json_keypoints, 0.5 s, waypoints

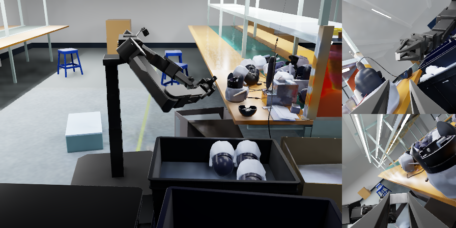R 613 -100 136, 64 76 15, 64 -41 -65, 26. L 591 41 80, 7 -90 43, -71 -35 -61, 29. Base. Camera 100 -2050 658, 12 93 -34, 99 -13 0
{"right": {"points": [536.8, -190.3, 117.2, 598.3, -90.2, 150.6, 627.9, -108.9, 120.8]}, "left": {"points": [582.9, 149.1, 28.8, 573.4, 32.6, 65.4, 608.5, 49.6, 95.5]}, "base": [0.0, 0.0, 0.000]}

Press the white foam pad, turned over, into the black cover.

{"right": {"points": [524.3, -164.6, 104.9, 579.7, -67.3, 152.7, 606.9, -77.5, 124.9]}, "left": {"points": [597.1, 110.3, 55.9, 579.6, -7.1, 86.5, 615.5, 6.6, 118.7]}}
